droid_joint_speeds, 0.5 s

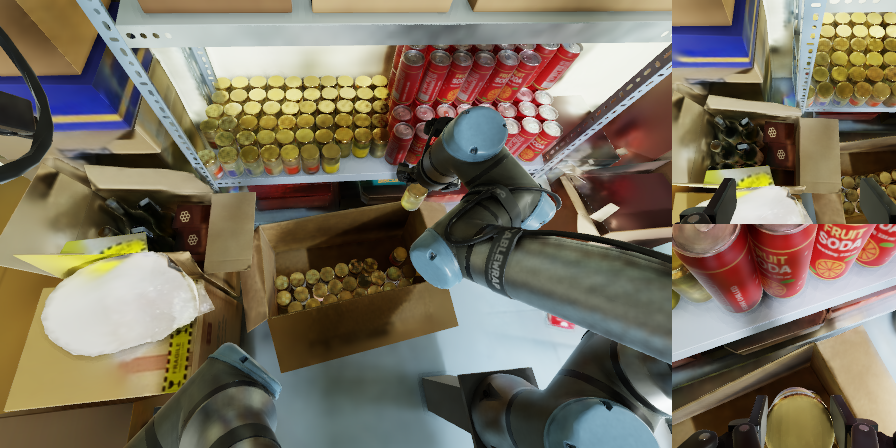R joints -55 -97 -130 -32 75 52, 504 -205 445, 33 -12 -93, -33 -94 0, 49. L joints -45 -53 -110 -85 72 40, 374 367 794, 49 2 -87, 2 -100 -1, 87. Camera 148 58 1026, 41 -8 -91, -9 -100 4

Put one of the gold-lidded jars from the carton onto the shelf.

[0.01, -0.25, 0.35, -0.08, 0.02, -0.07, 0.66, 0.00, 0.00, 0.00, 0.00, 0.00, 0.00, 0.00]
